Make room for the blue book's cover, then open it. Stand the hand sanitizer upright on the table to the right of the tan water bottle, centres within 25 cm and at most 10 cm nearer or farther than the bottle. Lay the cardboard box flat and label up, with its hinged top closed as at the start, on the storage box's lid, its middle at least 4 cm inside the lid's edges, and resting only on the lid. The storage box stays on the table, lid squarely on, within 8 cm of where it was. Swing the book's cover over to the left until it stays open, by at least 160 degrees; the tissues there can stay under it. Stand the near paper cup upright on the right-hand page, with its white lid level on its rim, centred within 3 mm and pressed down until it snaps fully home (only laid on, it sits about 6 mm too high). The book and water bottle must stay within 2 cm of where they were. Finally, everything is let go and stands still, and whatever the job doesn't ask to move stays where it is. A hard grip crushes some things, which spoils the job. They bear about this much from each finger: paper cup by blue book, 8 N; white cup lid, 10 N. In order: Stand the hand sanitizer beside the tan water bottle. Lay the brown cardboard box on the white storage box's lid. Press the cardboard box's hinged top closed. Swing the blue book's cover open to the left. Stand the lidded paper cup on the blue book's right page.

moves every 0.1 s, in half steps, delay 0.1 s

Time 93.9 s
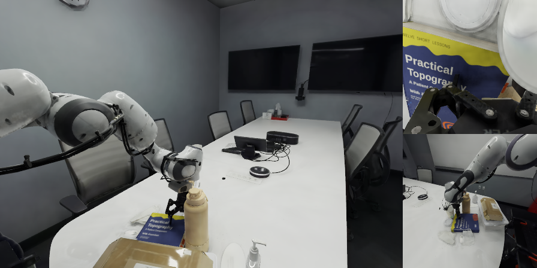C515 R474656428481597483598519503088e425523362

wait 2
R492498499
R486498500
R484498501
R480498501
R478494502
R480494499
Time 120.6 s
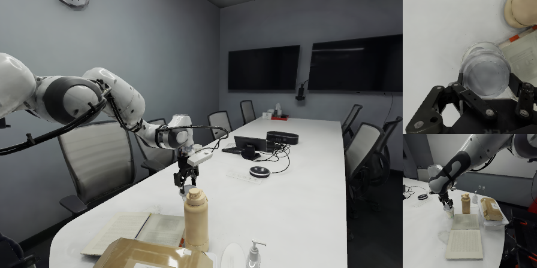C515 R482628454507600494439499421076e417513367

R513514494
R511518494
R513522494
R513524496
R512520498
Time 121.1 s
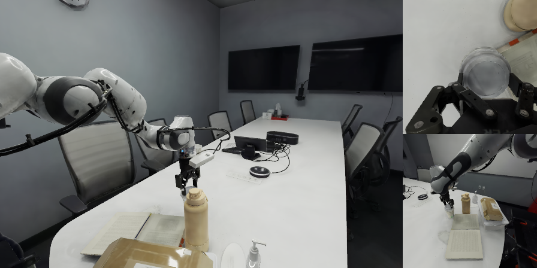C515 R484629452507600494439499421076e418514366

R510516500
R509510503
R509508503
R509508503
R509508503
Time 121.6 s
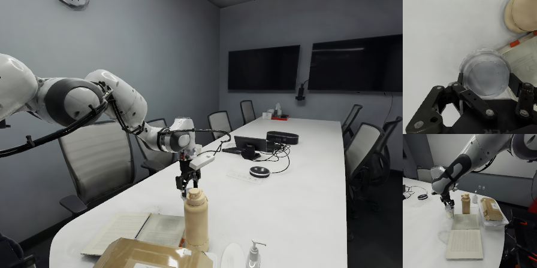C515 R484630451507600494439499421076e418514366

R507506503
R507504503
R505500505
R503498506
R501498504
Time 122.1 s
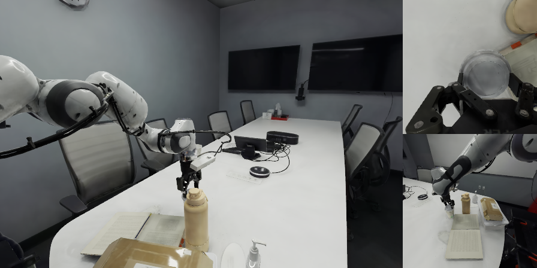C515 R485631452507600494439500421076e419515366

hold
hold
R496500499
R496500499
R496500499
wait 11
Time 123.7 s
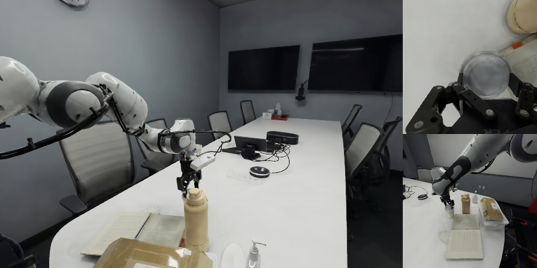C515 R485632452507600494439500421076e418516366

R500504500
R500510500
R500514500
R500520500
R502522502
R503522504
R505524505
R503526506
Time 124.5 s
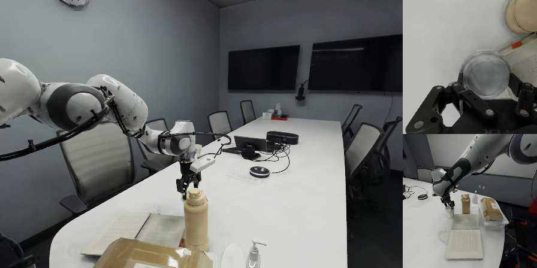C515 R485634451507600493439499421076e419517367

R505520507
R503520506
R503520506
R503520504
R501520504
R501520504
R501520504
R503520504
R503508504
R503494504
R501480506
R499466506
R495444507
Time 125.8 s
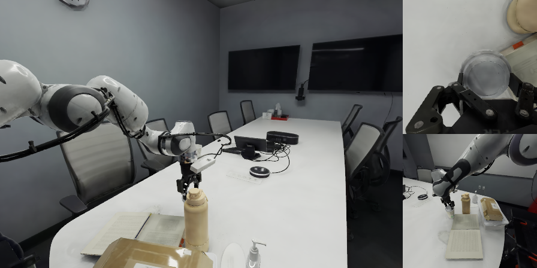C515 R485634452507600493439499421076e419517367

R489426508
R485412505
R480408503
R481432495
R482458489
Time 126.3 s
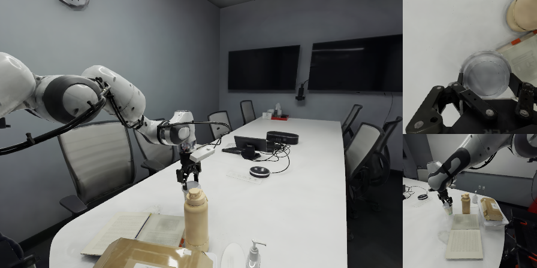C515 R485623455508600495439501420076e417513366

R485482484
R489496484
R491498485
R492496487
R494492491
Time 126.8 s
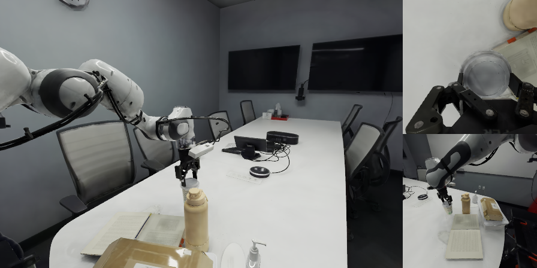C515 R483619455507600494440500420076e416509366

R497492494
R500494498
hold
hold
R503504504
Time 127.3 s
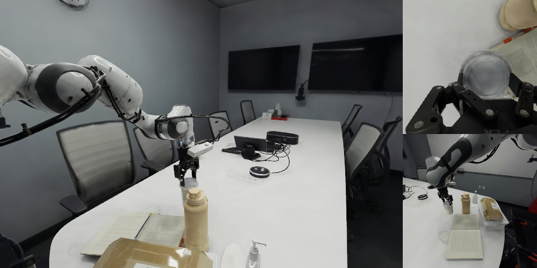C515 R482618453507600493439499421076e416507365

R503504506
R503502506
R503502504
R503502504
R503502504
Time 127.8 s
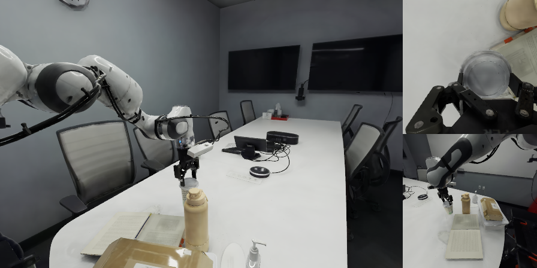C515 R482618453507600494439500421076e416506365

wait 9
R486500476
R468500453
R457498436
R441490415
R432478400
R432474398
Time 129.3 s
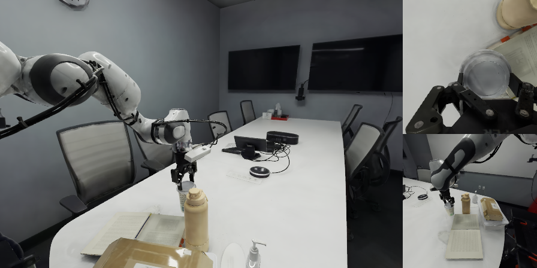C515 R479621449507600496439501421076e415501363

R427472391
R424472387
R427474393
R427476391
R427476391
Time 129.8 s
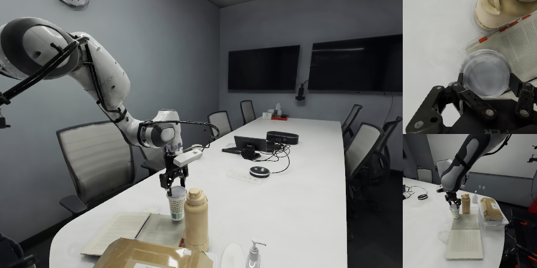C515 R469620436506600495439500421076e411488357

R431478394
R439484401
R446490412
R456496422
R467494439
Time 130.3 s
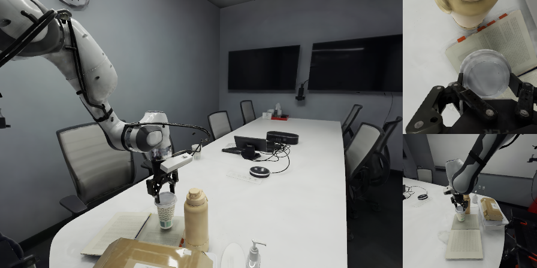C515 R460620424506600495439500421076e408479352

R480500453
R488504464
R493506469
R493504473
R496506474
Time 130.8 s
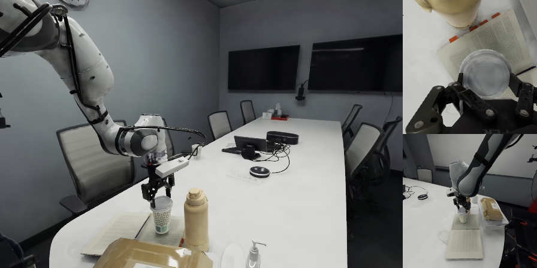C515 R457622420506600495439500421076e407477351

R496510476
R496514478
R498518478
R498514478
R499510480
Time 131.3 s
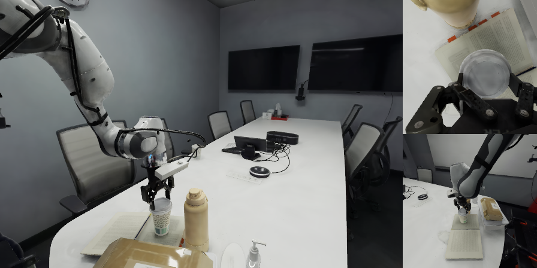C515 R457623420506600495439500421076e407478351

R499504480
R501502480
R501502480
R501502480
R499502480
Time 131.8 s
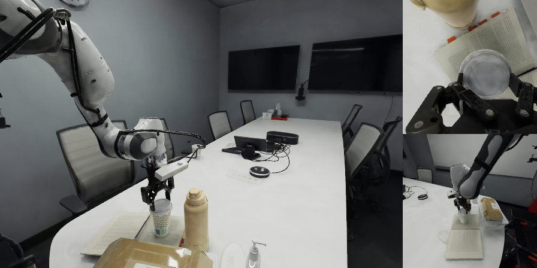C515 R457624420506600495439500421076e407478352

R497502482
R499502482
R499502482
R499502482
R499500492500500500512
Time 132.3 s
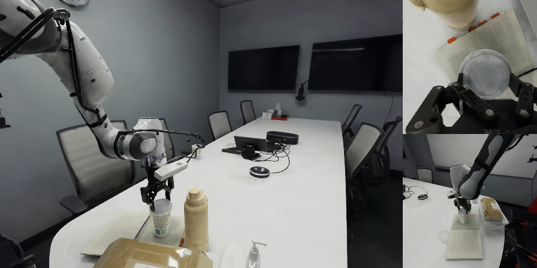C515 R457624419507600495439500421076e407478352

R500500500500500500512
R500500500500500500510
hold
R500478500
R500458500
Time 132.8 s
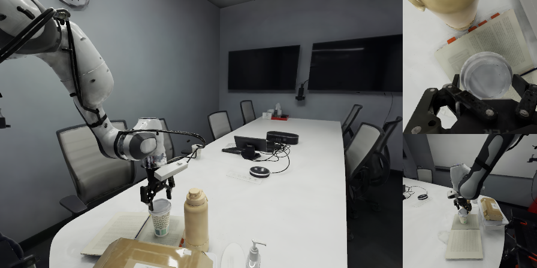C515 R457624419507600495439500421088e407478352

R500420500
R498388498
R494358491
R489344486
R485380482494498503500
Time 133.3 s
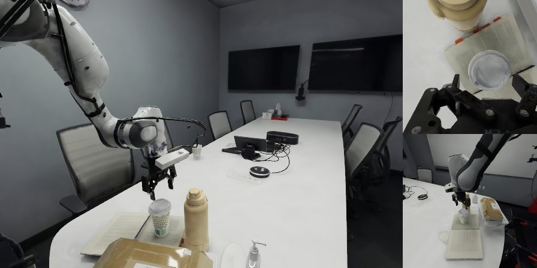C515 R459611422509600496438503421088e404473348

R480424479495498505500
R476466478495498505500
R478492477495498507500
R481498481495498507500
R483496485495498505500
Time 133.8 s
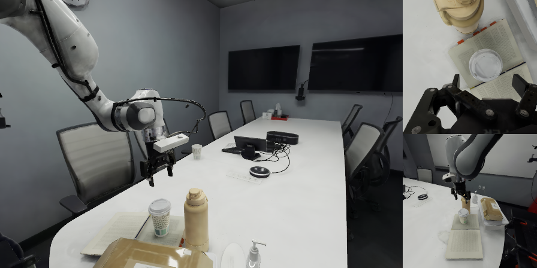C515 R459600422509599496438503422088e401467342

R486492488497498505500
R489490494
R493490495
R495492497
R498496498
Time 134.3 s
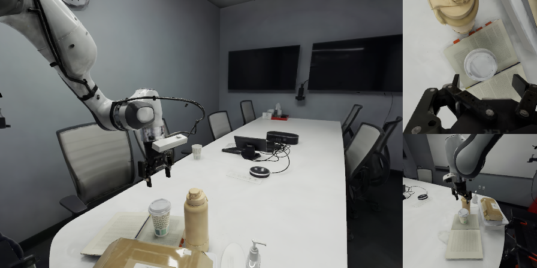C515 R457599420508599494439500421088e400466342

hold
hold
R500504502
R502504502
R502502502
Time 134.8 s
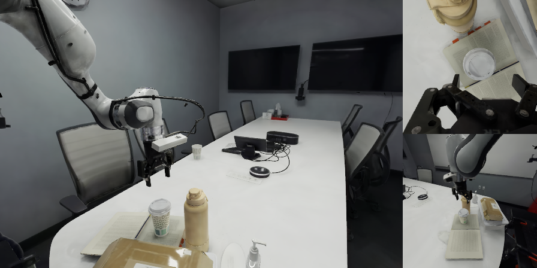C515 R457599419507600494439500421088e400466341

R502502502
R501502504
R501502504
R501502504
R502502502
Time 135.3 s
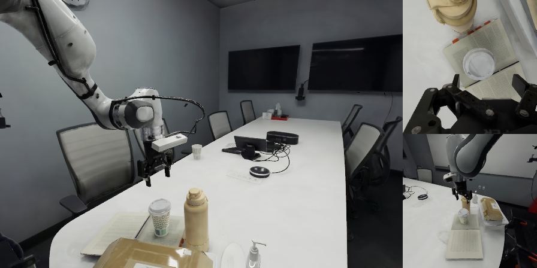C515 R457599419507600494439499421088e400466341

R502502502
R502502502
R502502502
R502502502
R502502502
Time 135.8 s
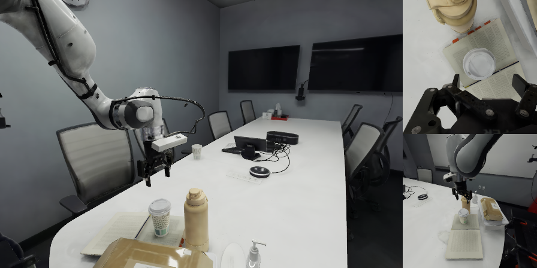C515 R457599419507600494439499421088e400466341

R502502502
R502502502
R502502502
R503502504
R503502504
R503502504
R503500504
R503500504
R503500504
done
